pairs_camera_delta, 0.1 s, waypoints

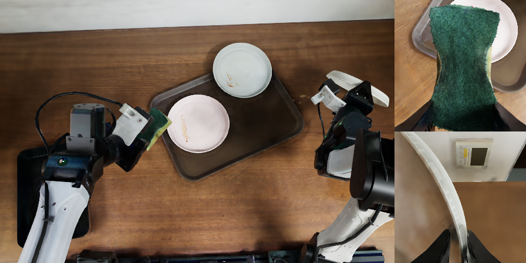R 439 -118 853, 55 -79 27, -2 -34 -94, 14. L -136 19 770, 40 -18 90, 79 57 -23, 43. Camera 916, -1 -35 -94

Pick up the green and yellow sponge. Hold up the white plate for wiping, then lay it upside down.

R: position x=-5 y=+4 z=-3 rotation rx=-0.6 ry=+0.1 rz=+0.0 grip=+14 | L: position x=-1 y=+0 z=+0 grip=-16
